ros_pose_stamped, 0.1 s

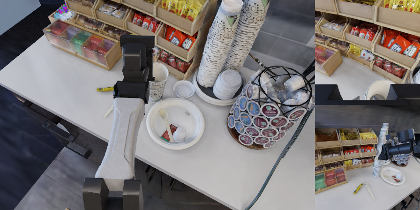R 552 288 213, 82 41 -40, 46 -89 1, 23. Camera 150 -8 769, 46 28 -85, 51 -86 0
pose: {position: {x: 0.5517, y: 0.2877, z: 0.2131}, orientation: {x: -0.814, y: -0.200, z: -0.532, w: 0.124}}
gripper: {position: 0.0234}

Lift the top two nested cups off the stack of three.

pose: {position: {x: 0.5609, y: 0.2928, z: 0.1940}, orientation: {x: -0.811, y: -0.204, z: -0.537, w: 0.109}}
gripper: {position: 0.0239}
